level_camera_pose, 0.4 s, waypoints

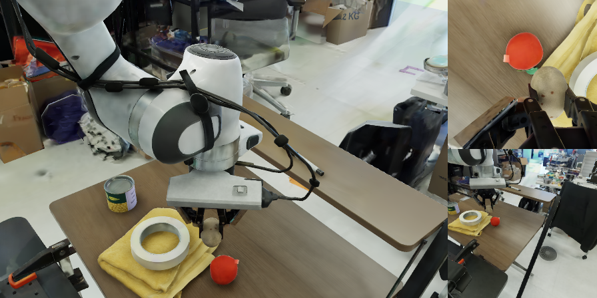R -23 549 541, -2 100 1, -100 -2 2, 30. Camera 638, 0 56 83, 100 0 0
R494637385498600501400498502030

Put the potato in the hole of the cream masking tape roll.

R477635388500600500400500494000
